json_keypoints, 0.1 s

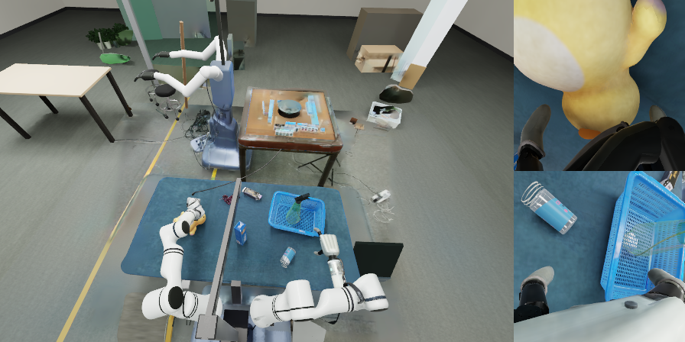R 328 -393 201, 43 39 -82, 88 1 47, 106, tips 0 67 144, -10 161 153, -14 80 84, -31 80 76, -48 86 70. L 538 322 77, -28 -21 -94, 90 29 -33, 100, tips 20 64 143, 30 157 144, 27 79 93, 41 82 81, 57 89 63. Camera -101 -62 1304, 64 0 -77, 2 -100 2
{"right": {"points": [276.5, -439.4, 299.5, 272.3, -394.1, 171.8, 383.6, -392.4, 231.0], "thumb": [-0.2, 66.6, 143.6], "index": [-10.3, 161.4, 152.6], "middle": [-14.2, 79.6, 83.9], "ring": [-30.9, 80.0, 76.0], "little": [-47.9, 85.6, 69.5]}, "left": {"points": [571.0, 346.3, 189.6, 591.3, 339.1, 57.2, 483.8, 304.3, 96.7], "thumb": [19.8, 63.9, 143.2], "index": [30.0, 157.2, 144.0], "middle": [27.5, 79.0, 92.6], "ring": [41.2, 81.6, 80.5], "little": [57.2, 89.4, 63.4]}}

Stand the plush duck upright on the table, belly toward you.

{"left": {"points": [565.6, 343.4, 172.2, 588.3, 337.4, 38.7, 475.1, 301.3, 80.5]}}
